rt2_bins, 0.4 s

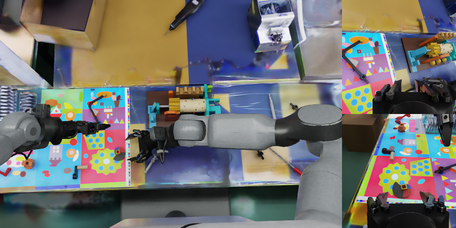R 299 177 58, -8 71 -70, 99 11 0, 73. L 370 242 152, 23 -62 -75, -24 -78 57, 31. Camera 136 23 1135, 26 -1 -96, -3 -100 0

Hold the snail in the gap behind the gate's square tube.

0 128 128 124 128 128 128 48 128 128 128 128 128 128 166
